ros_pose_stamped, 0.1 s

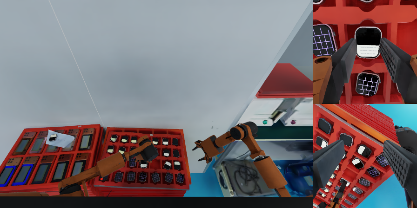R 431 -229 121, 18 25 -95, -85 -44 -28, 54. L 427 80 15, 10 6 -99, -1 -100 -6, 33. Base. Camera 55 1 926, 69 0 -72, 0 -100 0
right_pose: {position: {x: 0.4306, y: -0.2286, z: 0.1211}, orientation: {x: -0.849, y: 0.505, z: -0.012, w: 0.155}}
right_gripper: {position: 0.0543}
left_pose: {position: {x: 0.4268, y: 0.0798, z: 0.0148}, orientation: {x: -0.998, y: 0.005, z: -0.049, w: 0.030}}
left_gripper: {position: 0.0332}
base: {forward: 0.0000, left: 0.0000, turn_left: 0.000}

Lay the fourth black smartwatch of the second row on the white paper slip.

right_pose: {position: {x: 0.4308, y: -0.2285, z: 0.1213}, orientation: {x: -0.849, y: 0.505, z: -0.012, w: 0.155}}
right_gripper: {position: 0.0551}
left_pose: {position: {x: 0.4266, y: 0.0796, z: 0.0121}, orientation: {x: -0.998, y: 0.005, z: -0.049, w: 0.030}}
left_gripper: {position: 0.0353}
